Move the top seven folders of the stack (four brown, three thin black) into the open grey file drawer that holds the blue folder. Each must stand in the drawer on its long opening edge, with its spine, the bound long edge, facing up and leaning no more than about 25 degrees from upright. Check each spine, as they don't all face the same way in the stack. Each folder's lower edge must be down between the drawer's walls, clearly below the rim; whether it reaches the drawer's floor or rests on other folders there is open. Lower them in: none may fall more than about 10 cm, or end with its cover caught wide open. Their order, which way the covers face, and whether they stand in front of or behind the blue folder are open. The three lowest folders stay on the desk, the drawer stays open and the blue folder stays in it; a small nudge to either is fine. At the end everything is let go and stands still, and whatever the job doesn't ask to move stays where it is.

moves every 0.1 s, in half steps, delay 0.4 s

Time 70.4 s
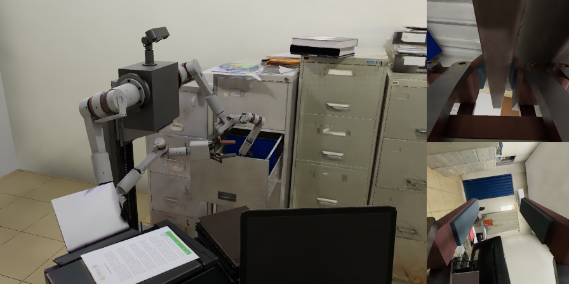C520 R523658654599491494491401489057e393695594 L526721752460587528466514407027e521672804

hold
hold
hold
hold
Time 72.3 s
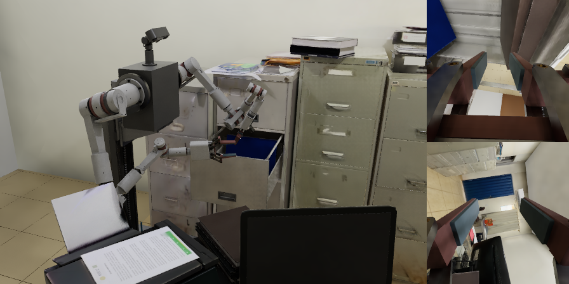C520 R523658654599491494491401489057e393695594 L527686751461588528466514407032e534660797

R571510394518530504500e545502514
R615514304537554508500e587500529
R626518239553574507500e617492541
R599536223566582506500e631482547
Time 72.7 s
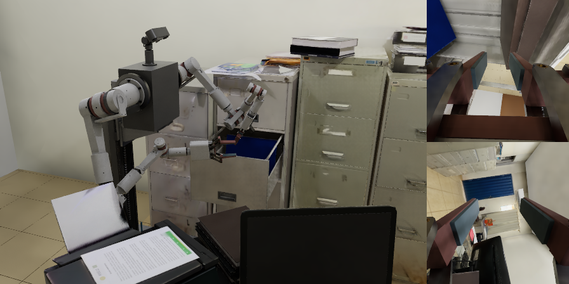C520 R527659648599493488491401486057e399695596 L527686751461588528466514407032e534660797

R560550256572580506500e632472549
R524562315572572506500e619464547
R505558382561556504500e594466539
R499538443537532502500e555476523
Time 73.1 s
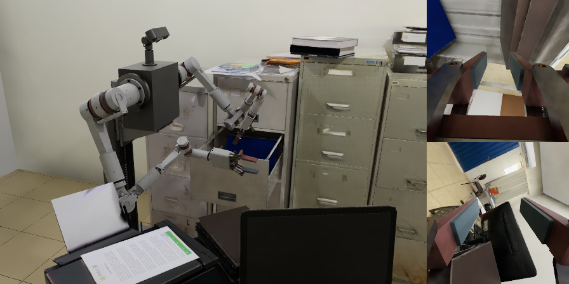C520 R548667594577515438479414453057e418693602 L527686751461588528466514407032e534660797

R500512483515512499500e520490510
hold
hold
hold
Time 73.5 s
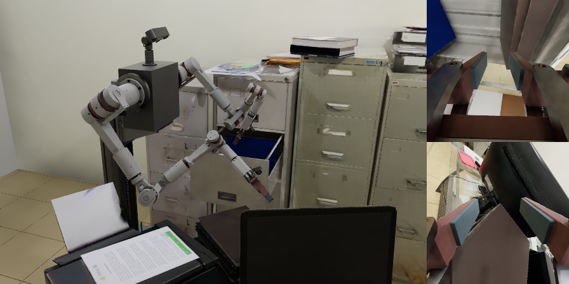C520 R550676570552542426461434435057e435688609 L527686751461588528466514407032e534660797

hold
R502506480504504501500e506496494
R505520430520520495500e526484478
R506534373536538489500e550466461
R501542341550550486500e564450448
R494540345561558480500e570438441
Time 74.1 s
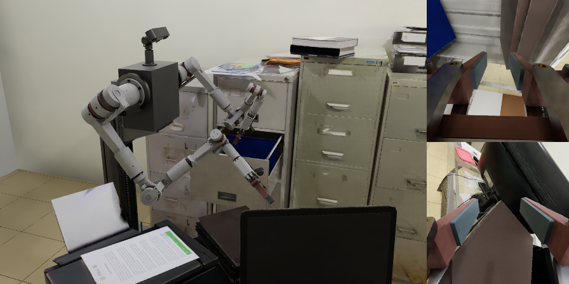C520 R550679568550546426458438433057e440685607 L527686751461588528466514407032e534660797

R492534365566560477500e570432439
R497524401560552477500e557434446
R501516436550540480500e544444457
R503506467532524489500e527462474
